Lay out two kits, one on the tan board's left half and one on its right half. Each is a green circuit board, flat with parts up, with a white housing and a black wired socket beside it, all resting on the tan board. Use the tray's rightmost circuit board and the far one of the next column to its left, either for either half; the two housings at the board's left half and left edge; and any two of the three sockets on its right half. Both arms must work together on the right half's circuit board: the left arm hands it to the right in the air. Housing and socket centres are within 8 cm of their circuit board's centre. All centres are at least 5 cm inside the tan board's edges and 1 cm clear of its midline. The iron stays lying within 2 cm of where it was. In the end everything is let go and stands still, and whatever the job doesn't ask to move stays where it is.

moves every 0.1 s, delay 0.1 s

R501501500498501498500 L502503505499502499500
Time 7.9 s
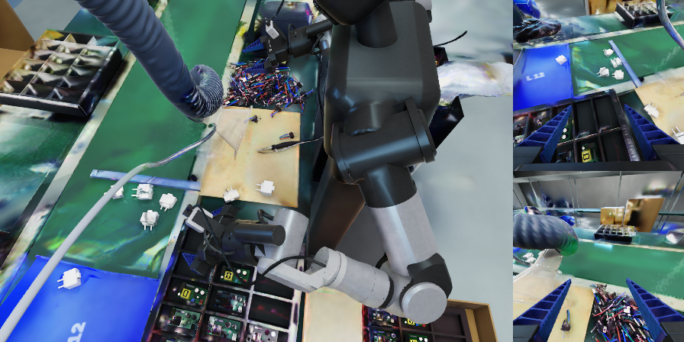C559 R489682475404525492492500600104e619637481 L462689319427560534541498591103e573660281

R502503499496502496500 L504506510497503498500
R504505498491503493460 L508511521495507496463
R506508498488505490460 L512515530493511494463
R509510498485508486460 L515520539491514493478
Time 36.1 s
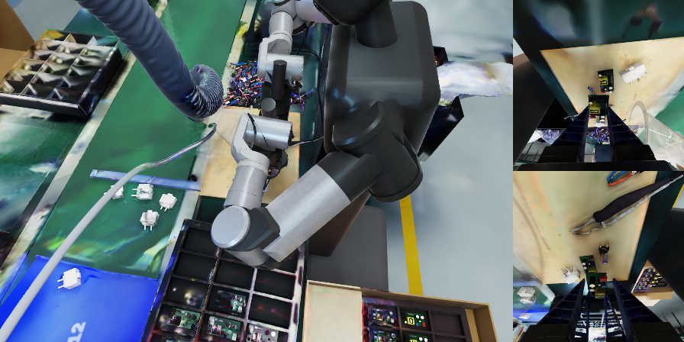C559 R512712394496596474598499481054e527639482 L509711384506597525402501520033e496643299

R499501500500500500460
R499500500500500500460
R499499500500500500461
R500499500500500500467
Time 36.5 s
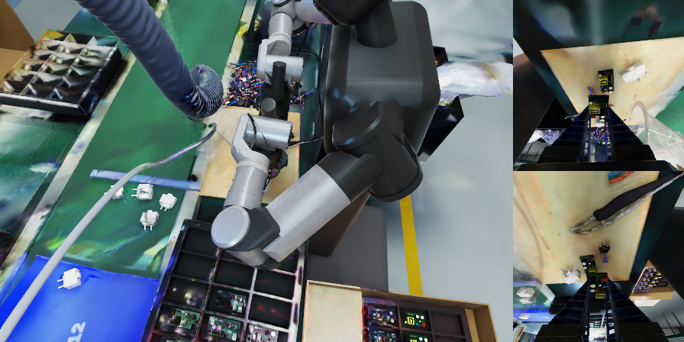C559 R512712394495596474598500481033e527640481 L509711384506597525402501520033e496643299

R500500500500500500467
R500500500500500500467
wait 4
L500500500500500500520
L500500500500500500520
L500500500500500500516
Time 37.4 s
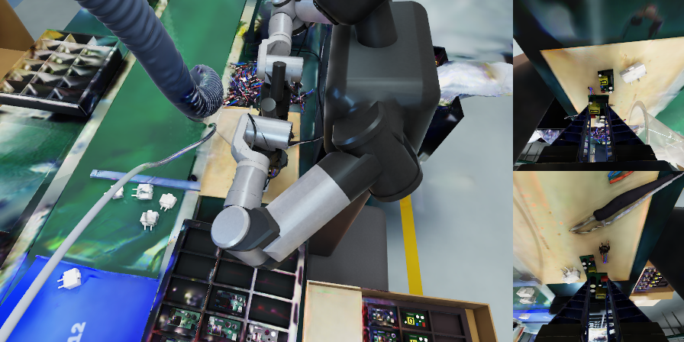C559 R512712394496596474598499481033e527640481 L509711384506597525402501520042e496643299

hold
hold
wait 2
R500501507500503500490 L500497497
R500502513501506500490 L499494495
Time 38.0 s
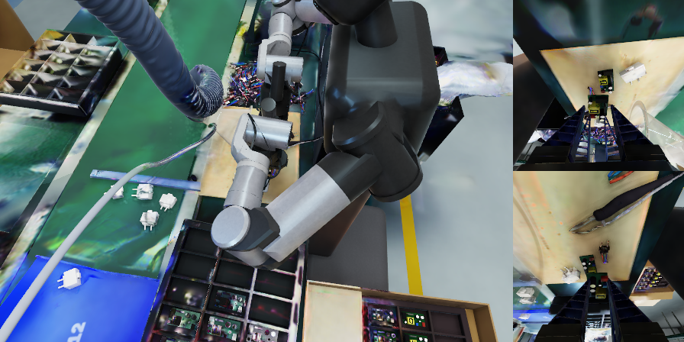C559 R512712394495596474598499480033e528640482 L509711384506597525402501520051e496643298

R501503527501513500490 L496488487
R501505538501519500490 L494483481
R501507549500524500490 L486481471
R501508554500527500490 L481482463
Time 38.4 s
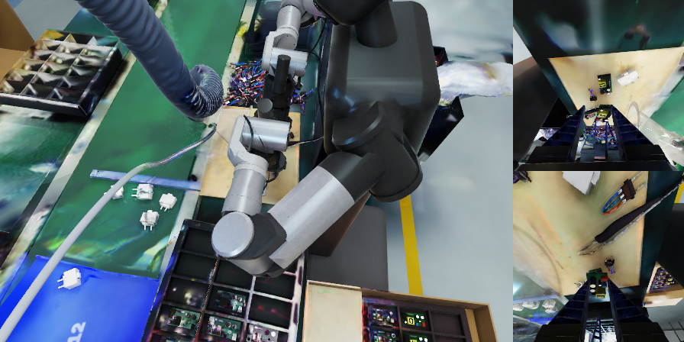C559 R511714408489597478591500458033e537637490 L507706377506597524402501520051e498637292

R501510556500527500490e553488528 L478487460501499500528
R500510554499526500490e551486522 L479490462501499500528e525475466
R501514543499521500490 L484494471500499500516e519484478
R500519533499516500490 L489496482
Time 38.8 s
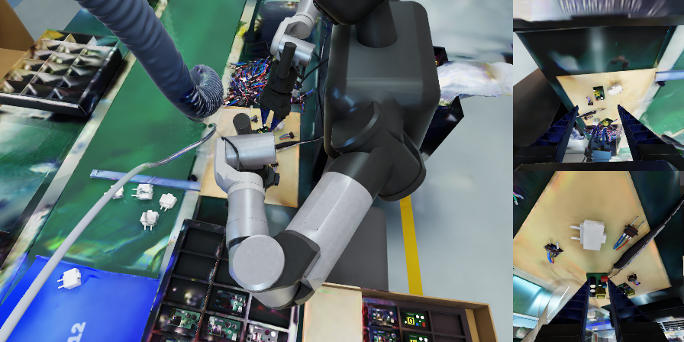C559 R510718430481597482569500427033e556632501 L499701362506597525402501521078e505625278

R501522519499509500490 L495498492
R500523511500504500490 L498500497
R502519502
R502515501
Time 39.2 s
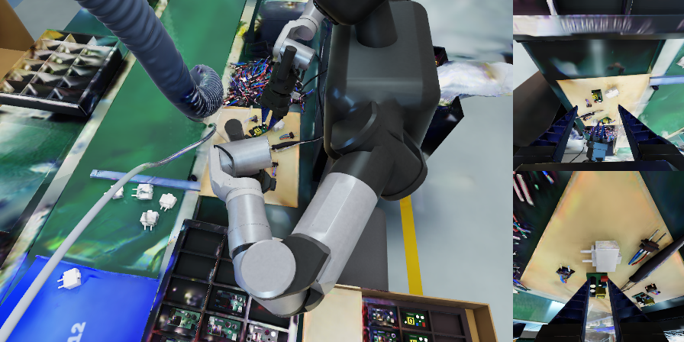C559 R510727437479596484559500419033e562632502 L497700358506597525402501520079e508623275

R501508499
R501505500
R501502500500500500514
R501501500500500500512
